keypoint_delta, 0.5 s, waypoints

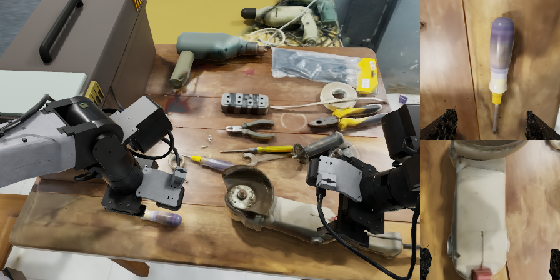R 180 523 192, -45 88 16, 29 -2 96, 94. L -167 540 221, 2 100 2, -18 3 -98, 55. Camera 636, -5 84 55, 100 6 0

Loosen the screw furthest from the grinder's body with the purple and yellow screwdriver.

R497501499494494494493500495 L499503497495499500496503491
